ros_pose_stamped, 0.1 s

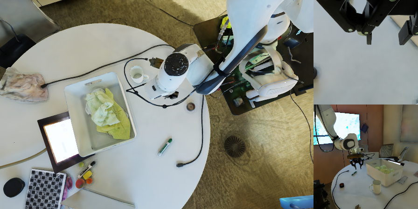R 550 108 200, 10 -3 -99, 81 -58 9, 48. Camera 631 281 949, -6 -18 -98, -95 32 0
pose: {position: {x: 0.5501, y: 0.1082, z: 0.1997}, orientation: {x: 0.887, y: 0.459, z: 0.037, w: 0.034}}
gripper: {position: 0.0483}

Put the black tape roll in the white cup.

pose: {position: {x: 0.5121, y: 0.1222, z: 0.1970}, orientation: {x: 0.906, y: 0.419, z: 0.032, w: 0.039}}
gripper: {position: 0.0488}
